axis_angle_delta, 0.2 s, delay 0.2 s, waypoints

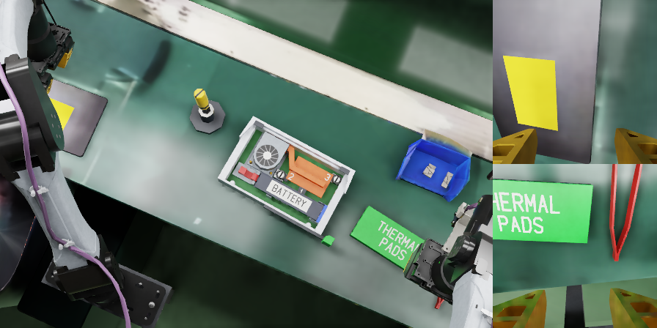R 218 -257 103, 0 0 -100, -10 -99 0, 40. L 295 476 56, -20 -3 -98, 98 4 -20, 50. Camera 57 -7 1064, 22 9 -97, 39 -92 0

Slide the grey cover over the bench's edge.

right position: 0.0 0.0 0.0; rotation: 0.91 0.41 -0.11 0.5; gripper: 4.0
left position: -0.1 0.3 -2.7; rotation: 0.90 -0.37 0.22 0.4; gripper: 5.0
